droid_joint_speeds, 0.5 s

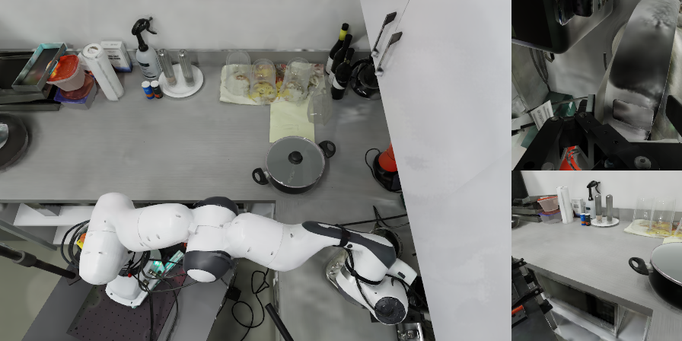R joints -71 56 -15 -59 51 123 -128, 244 -807 208, 51 -17 -84, -31 88 -36, 70. Camera -99 -479 1332, 43 16 -89, 35 -94 0

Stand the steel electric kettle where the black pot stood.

[0.00, 0.00, 0.00, 0.00, 0.00, 0.01, 0.00, 0.20]
